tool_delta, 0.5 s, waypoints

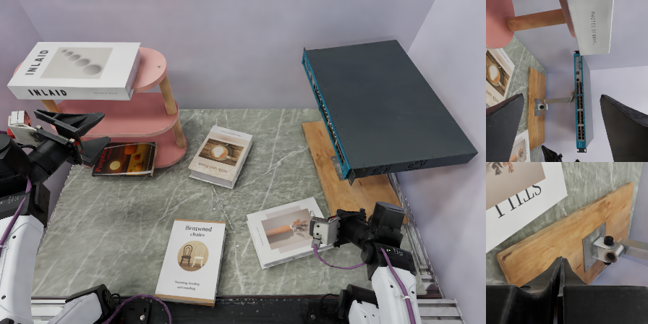R 261 740 336, -39 60 69, 1 -75 66, 0. L -331 493 434, 34 9 93, 22 -98 1, 81. Camera 844, -1 82 57, 100 1 0

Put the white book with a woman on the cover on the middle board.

R476503515494519537500 L412466504500459525477
